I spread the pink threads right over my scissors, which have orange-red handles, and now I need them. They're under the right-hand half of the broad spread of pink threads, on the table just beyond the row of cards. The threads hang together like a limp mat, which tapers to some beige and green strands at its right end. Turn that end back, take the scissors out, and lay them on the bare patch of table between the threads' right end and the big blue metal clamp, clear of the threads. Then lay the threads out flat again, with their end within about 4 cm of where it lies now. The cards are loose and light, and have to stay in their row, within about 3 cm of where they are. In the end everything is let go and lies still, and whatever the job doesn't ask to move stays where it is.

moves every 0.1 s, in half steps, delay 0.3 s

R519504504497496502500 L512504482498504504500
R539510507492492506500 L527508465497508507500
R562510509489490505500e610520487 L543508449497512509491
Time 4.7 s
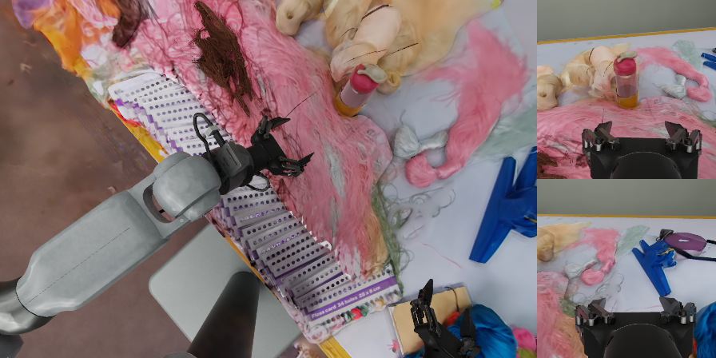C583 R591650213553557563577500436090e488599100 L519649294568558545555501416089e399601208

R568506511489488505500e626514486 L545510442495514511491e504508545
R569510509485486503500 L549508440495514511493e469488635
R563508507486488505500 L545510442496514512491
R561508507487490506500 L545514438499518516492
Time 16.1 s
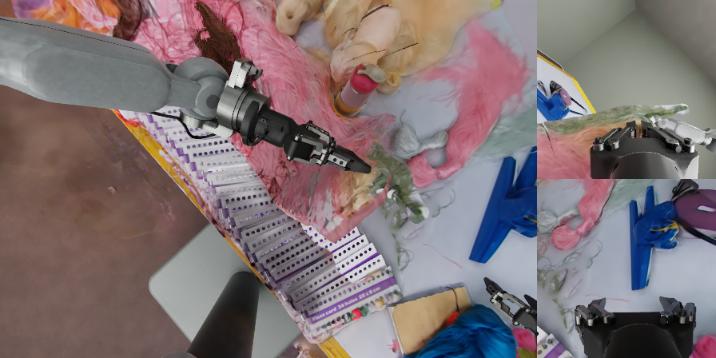C583 R625659214517591538592500460090e590544108 L538602268589488456465421450011e403554294

hold
R484504516503490501500
R465508531506482501500
R452512543506478501489
R446516549506474501489
R447516546507474503492
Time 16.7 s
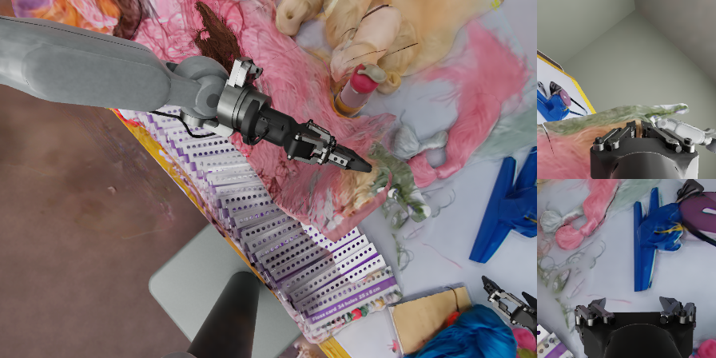C583 R622660217514590541594500466090e591544109 L538602268589488456465421450011e403554294

R450516544507476503491
R450516547506476501493e512500535
R450514547506476501495e513498540
R450512547506474501492
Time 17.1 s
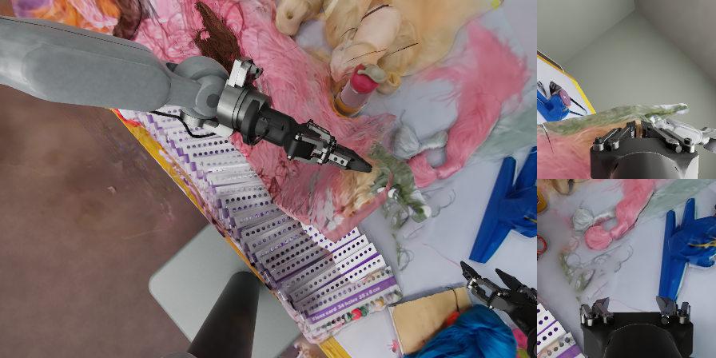C583 R612662226506588547599503483077e592546114 L538602268589488456465421450011e403554294

R451514548507474500493
R451514546507476500495
R448516545507474503492
R445518547507474503493
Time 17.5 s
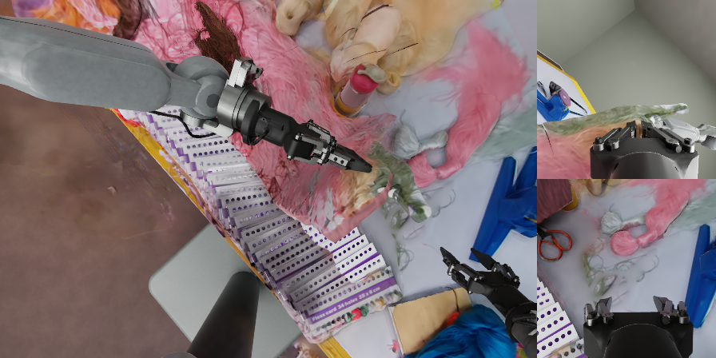C583 R602665235496586552600503501067e594547121 L538602268589488456465421450011e403554294

R451518546506476501495
R447516546506474501492
R447518546506474501492
R448516545506476501495
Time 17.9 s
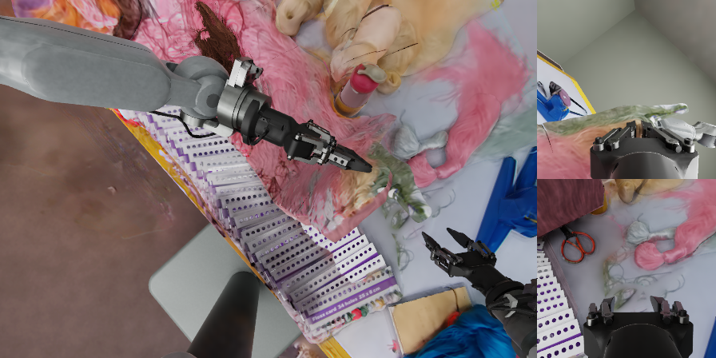C583 R591667245486583554598504519060e595550129 L538602268589488456465421450011e403554294

R447516546506476501492
R445518547507474503493e491532550
R447518546507474503495e488532547
R450520547506476501492
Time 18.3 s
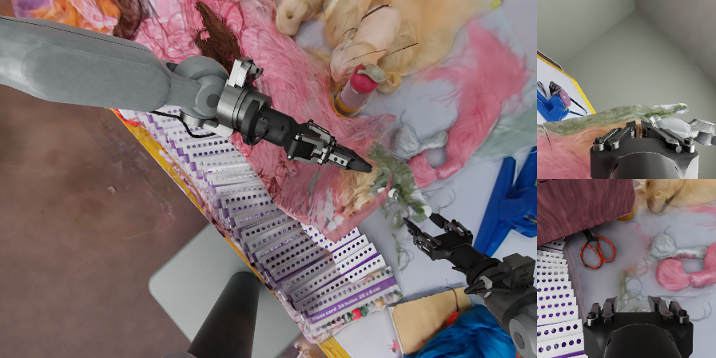C583 R582670253476580555593503536051e594553138 L538602268589488456465421450011e403554294

R446520549506476501493
R447520546506476501495
R447526543504480502500
R448530545504482502500
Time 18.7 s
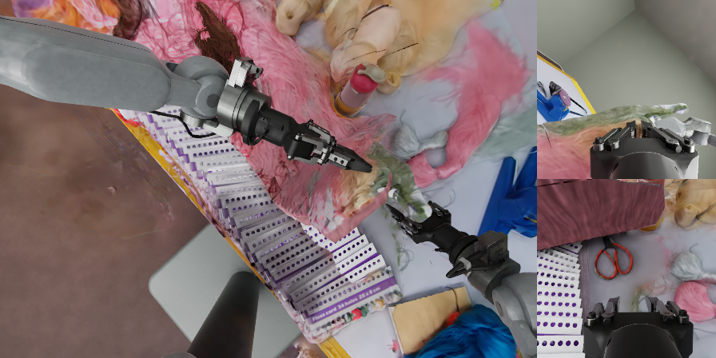C583 R573673261467578553586502551043e593558147 L538602268589488456465421450011e403554294

R446530545503484501500
R451532541503484501500e467538551
R453528537504486502500e467536544
R462524533504490502500
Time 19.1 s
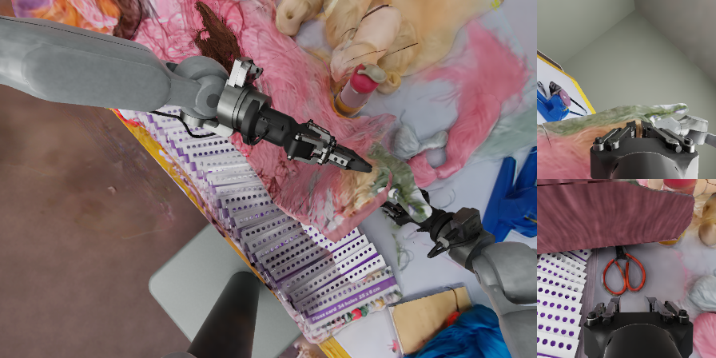C583 R563677270459575551578501562040e589562159 L538602268589488456465421450011e403554294

R468520524503490501500
R478516517500494500500
R482514512500496500500
R484510511500494500500
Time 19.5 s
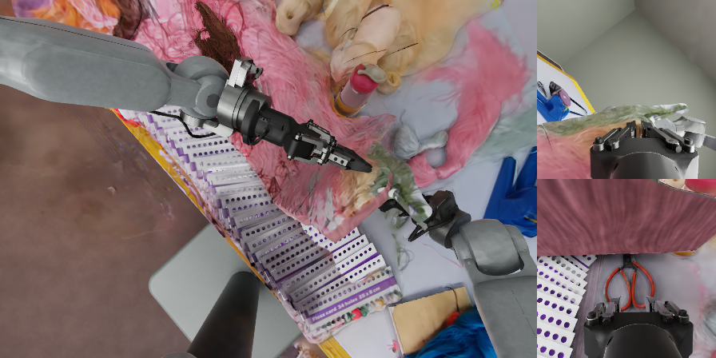C583 R555682277454574549572500569040e583568167 L538602268589488456465421450011e403554294

R486510507
R487510509500496500500
R487510506
R487510506501496502500
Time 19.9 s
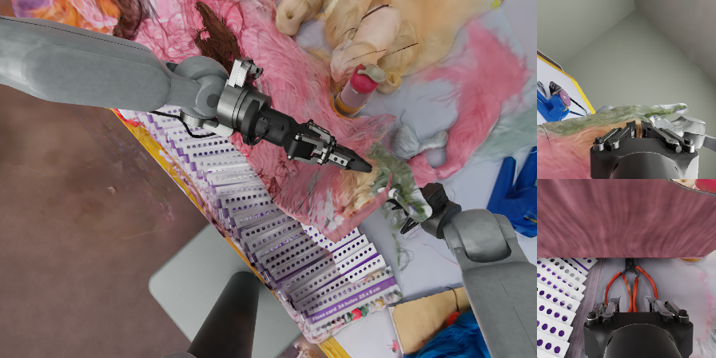C583 R552684280452574547570500572040e580570172 L538602268589488456465421450011e403554294

R489508505
R494508502
R496504501
hold
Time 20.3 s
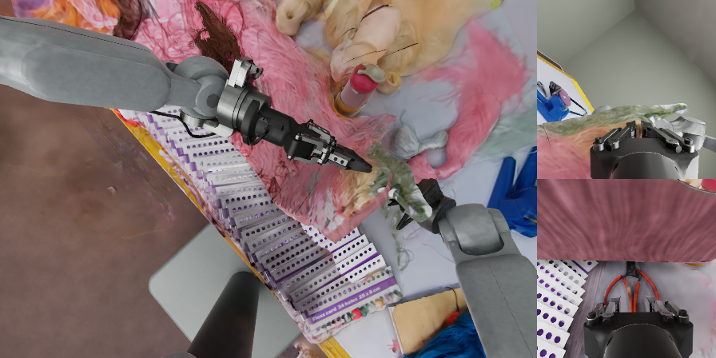C583 R550685282450573547568499573040e578571175 L538602268589488456465421450011e403554294

hold
hold
R496506501
R493510505
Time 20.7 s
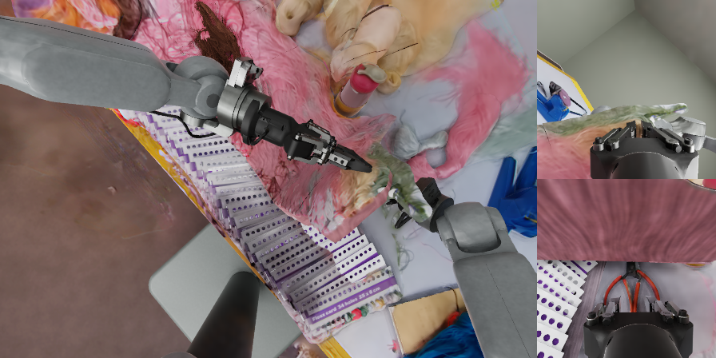C583 R550686282450573547568500573040e577572176 L538602268589488456465421450011e403554294

R490512507
R490512507500498500500
R490512507
R492512506
R494508502
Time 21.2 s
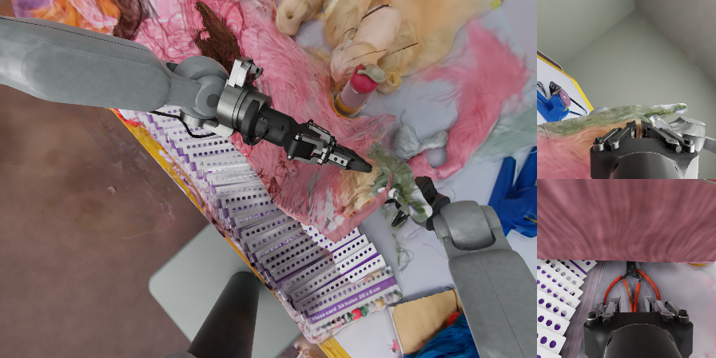C583 R548688283450573547568499574040e576573177 L538602268589488456465421450011e403554294

R497510499
R500514500
R499518498
R497518499
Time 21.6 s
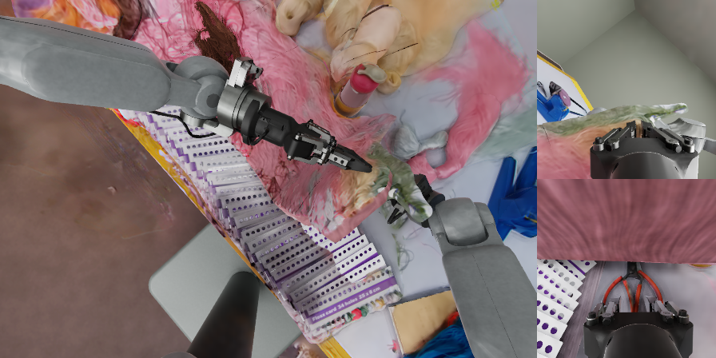C583 R547689284450573547568499574040e574574179 L538602268589488456465421450011e403554294

R498520497
R500500500500500500500
R500500500
R501500497
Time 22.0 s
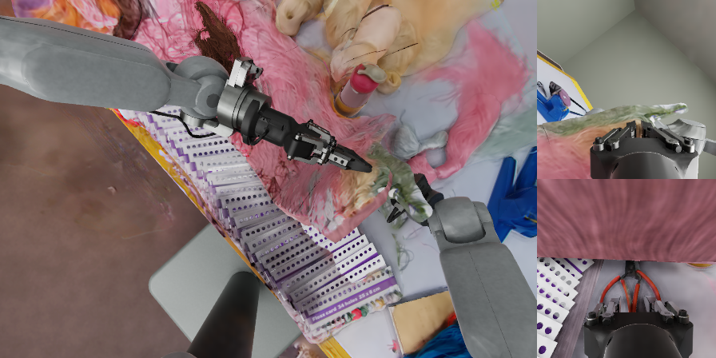C583 R547690286449572547567499574040e572575180 L538602268589488456465421450011e403554294

hold
hold
R504500499500500500460
R503500498500500500460
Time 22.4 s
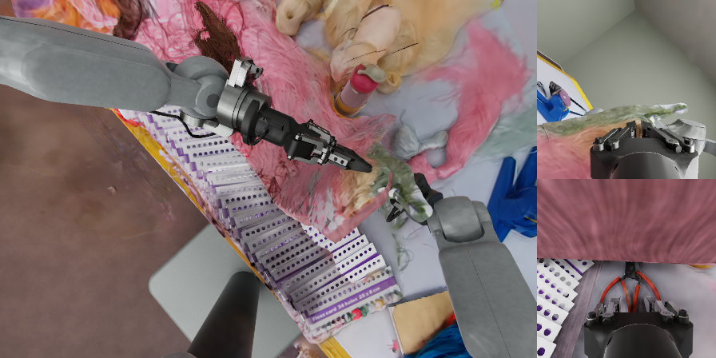C583 R547690285449572547567499574040e572575181 L538602268589488456465421450011e403554294

R503500501500500500472
R501500502500500500479
R501500502500500500479
R500500500500500500479
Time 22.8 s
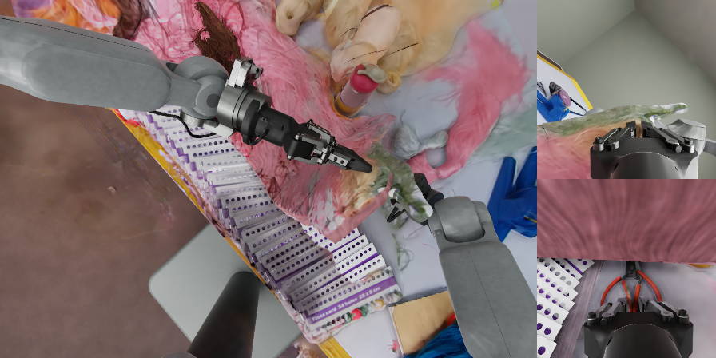C583 R547690285449572547567499574021e572575181 L538602268589488456465421450011e403554294

R505494494
R511488488
R530482472
R540480463
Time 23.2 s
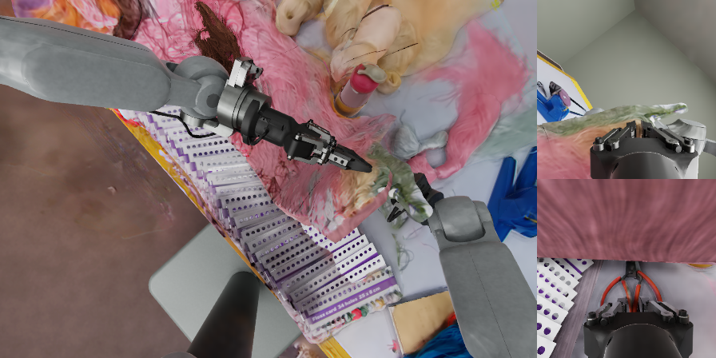C583 R547690285449572547567499574021e572575180 L538602268589488456465421450011e403554294

R543482463
R533484467
R524486474
R520488479
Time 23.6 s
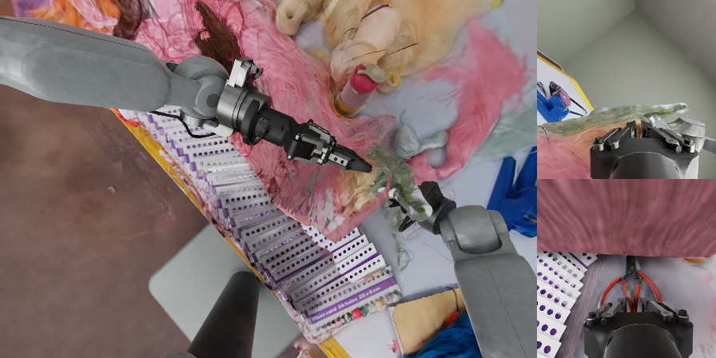C583 R554687279449572547567499574021e577572175 L538602268589488456465421450011e403554294

R516490484e510500476
R511490488e507502478
R508492490
R507494488
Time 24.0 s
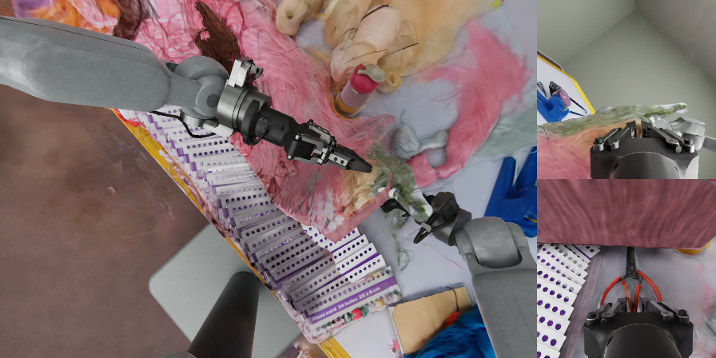C583 R558685275449573547567498575021e581570170 L538602268589488456465421450011e403554294

R508494487
R509492489
R507494495
R503496501
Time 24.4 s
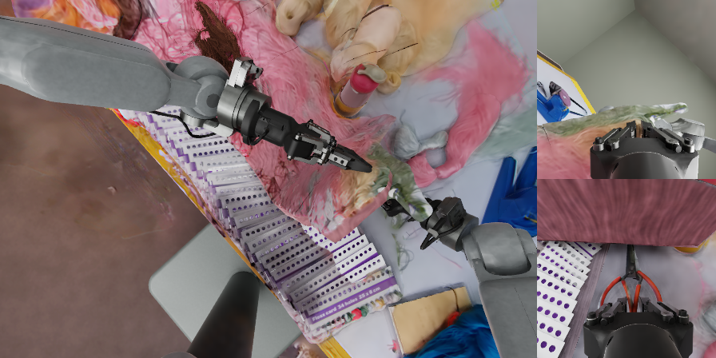C583 R560684273449572547567499574021e582570167 L538602268589488456465421450011e403554294

hold
hold
hold
hold
